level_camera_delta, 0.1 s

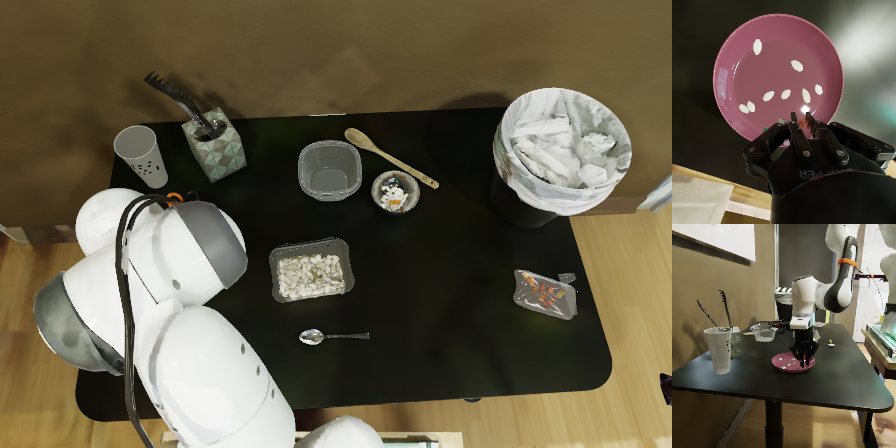R -354 1121 391, 5 100 -5, 63 -7 -77, 23. Camera 1137, 0 89 45, 100 0 0

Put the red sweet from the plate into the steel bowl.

R499499498499499500500
